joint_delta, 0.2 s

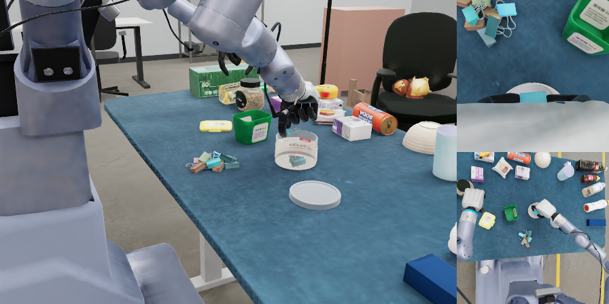R joints 50 -96 47 -69 -64 -2 -48, 467 -32 71, -28 32 -91, 67 74 5, 31, tips -19 96 116, -36 122 141, -32 79 89, -45 82 71, -59 81 57. L joints -46 -59 -21 -96 18 29 38, 476 279 150, -4 -38 -93, 100 -7 -2, 51, tips -3 90 126, 14 134 146, 18 81 91, 33 83 75, 50 82 65. Camera -15 -868 413, 35 86 -38, 93 -38 0

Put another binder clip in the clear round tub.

R499500500500498499503485t500500501i500500500 L500500500500500500500505i500500500
